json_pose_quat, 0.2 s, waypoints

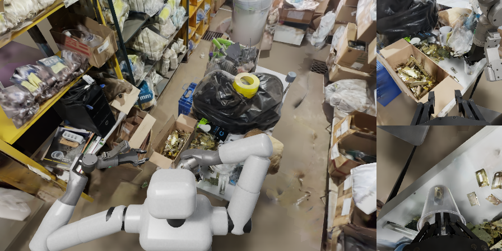R 270 -90 58, 9 -15 -98, 86 51 0, 5. L 303 176 245, 36 -84 -40, -92 -39 0, 35. Camera -138 -31 1199, 55 0 -84, 2 -100 2
{"right": {"position": [0.270, -0.090, 0.058], "rotation": [0.076, 0.495, 0.864, -0.044], "gripper": 0.005}, "left": {"position": [0.303, 0.176, 0.245], "rotation": [0.302, 0.699, -0.462, 0.455], "gripper": 0.035}}

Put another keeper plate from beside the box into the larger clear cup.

{"right": {"rotation": [0.075, 0.497, 0.864, -0.040], "gripper": 0.004}, "left": {"position": [0.303, 0.175, 0.245], "rotation": [0.303, 0.697, -0.464, 0.455], "gripper": 0.036}}
